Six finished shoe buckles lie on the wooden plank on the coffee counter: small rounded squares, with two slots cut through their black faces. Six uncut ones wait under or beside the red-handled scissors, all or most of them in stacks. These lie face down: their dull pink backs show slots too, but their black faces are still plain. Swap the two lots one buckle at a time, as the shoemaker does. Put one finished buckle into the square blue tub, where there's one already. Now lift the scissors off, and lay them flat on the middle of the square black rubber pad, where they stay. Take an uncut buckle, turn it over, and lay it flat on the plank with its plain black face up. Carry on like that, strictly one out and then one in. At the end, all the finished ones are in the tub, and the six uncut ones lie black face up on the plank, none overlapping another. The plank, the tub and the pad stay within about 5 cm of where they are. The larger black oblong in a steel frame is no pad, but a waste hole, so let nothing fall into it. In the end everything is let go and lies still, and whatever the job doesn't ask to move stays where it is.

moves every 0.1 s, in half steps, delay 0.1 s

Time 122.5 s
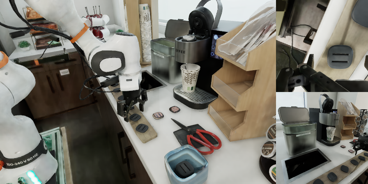C529 R486616403501600500570500571084e407471368

hold
hold
hold
hold
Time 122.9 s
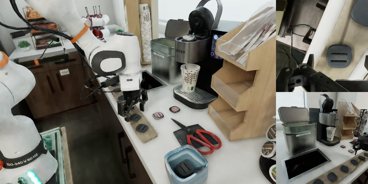C529 R486616403501600500570499571084e407471368

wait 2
R498500500500500502460
R498500500500500502460
R498500500500500502460
R498500498500500502460
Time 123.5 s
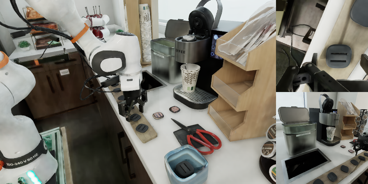C529 R487616403501600500570499571069e408471368

R498500498500500502460
R498500498500500500460
R498500498500500500460
R498500498500500500460
